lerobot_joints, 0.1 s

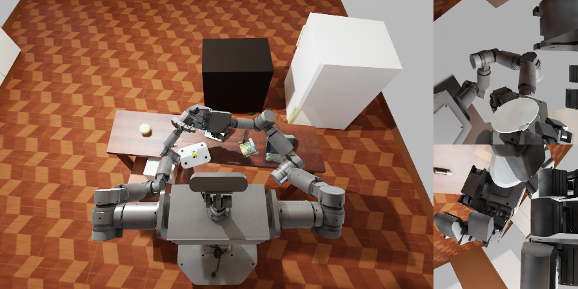R joints -51 105 -126 68 116 -54 48, 461 78 311, 49 55 -67, -20 -68 -70, 0, tips -61 -83 120, -60 -93 117, -31 -90 87, -5 -90 65. L joints -111 -102 -102 44 -123 -72 -135, 481 83 271, -73 -61 31, 66 -74 9, 89, tips -60 65 140, -79 164 130, -58 192 129, -11 105 33. Camera -151 7 1247, 46 -1 -89, -1 -100 0
{"right_j1.pos": -50.5, "right_j2.pos": 105.0, "right_j3.pos": -125.8, "right_j4.pos": 67.8, "right_j5.pos": 116.1, "right_j6.pos": -54.1, "right_j7.pos": 48.4, "right_grip.pos": 0, "right_thumb_x.pos": -60.8, "right_thumb_y.pos": -83.3, "right_thumb_z.pos": 120.3, "right_index_x.pos": -59.5, "right_index_y.pos": -93.0, "right_index_z.pos": 116.9, "right_middle_x.pos": -31.3, "right_middle_y.pos": -89.6, "right_middle_z.pos": 87.4, "right_ring_x.pos": -5.5, "right_ring_y.pos": -90.2, "right_ring_z.pos": 64.8, "left_j1.pos": -110.5, "left_j2.pos": -101.8, "left_j3.pos": -101.6, "left_j4.pos": 44.2, "left_j5.pos": -122.7, "left_j6.pos": -71.7, "left_j7.pos": -135.3, "left_grip.pos": 69, "left_thumb_x.pos": -59.7, "left_thumb_y.pos": 65.1, "left_thumb_z.pos": 140.3, "left_index_x.pos": -78.5, "left_index_y.pos": 164.3, "left_index_z.pos": 130.3, "left_middle_x.pos": -57.6, "left_middle_y.pos": 192.0, "left_middle_z.pos": 128.7, "left_ring_x.pos": -11.1, "left_ring_y.pos": 105.0, "left_ring_z.pos": 32.5}

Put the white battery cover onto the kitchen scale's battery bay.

{"right_j1.pos": -50.5, "right_j2.pos": 105.0, "right_j3.pos": -125.8, "right_j4.pos": 67.8, "right_j5.pos": 116.1, "right_j6.pos": -54.1, "right_j7.pos": 48.4, "right_grip.pos": 0, "right_thumb_x.pos": -60.5, "right_thumb_y.pos": -82.8, "right_thumb_z.pos": 120.7, "right_index_x.pos": -59.5, "right_index_y.pos": -93.0, "right_index_z.pos": 116.7, "right_middle_x.pos": -31.3, "right_middle_y.pos": -89.4, "right_middle_z.pos": 86.9, "right_ring_x.pos": -5.5, "right_ring_y.pos": -90.2, "right_ring_z.pos": 64.7, "left_j1.pos": -106.2, "left_j2.pos": -103.5, "left_j3.pos": -100.8, "left_j4.pos": 52.2, "left_j5.pos": -121.2, "left_j6.pos": -69.3, "left_j7.pos": -135.6, "left_grip.pos": 70, "left_thumb_x.pos": -59.8, "left_thumb_y.pos": 65.2, "left_thumb_z.pos": 140.3, "left_index_x.pos": -78.2, "left_index_y.pos": 163.7, "left_index_z.pos": 130.3, "left_middle_x.pos": -57.5, "left_middle_y.pos": 191.9, "left_middle_z.pos": 128.7, "left_ring_x.pos": -11.2, "left_ring_y.pos": 105.0, "left_ring_z.pos": 32.3}
